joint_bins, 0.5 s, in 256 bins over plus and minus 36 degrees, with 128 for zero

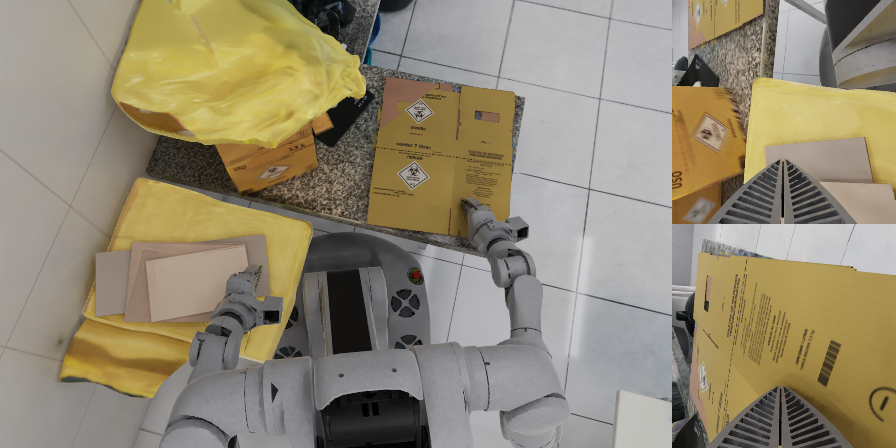R joints -106 -13 14 -94 104 -17 -26, 505 -350 22, 76 7 -64, -64 -5 -77, 0. L joints 138 -4 -12 -142 83 -23 -45, 336 210 138, 68 -15 -72, -70 15 -69, 0. Camera -46 30 1442, 34 -1 -94, -9 -100 -2

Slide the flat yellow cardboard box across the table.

130 128 127 134 127 128 133 0 128 128 128 128 128 128 128 0
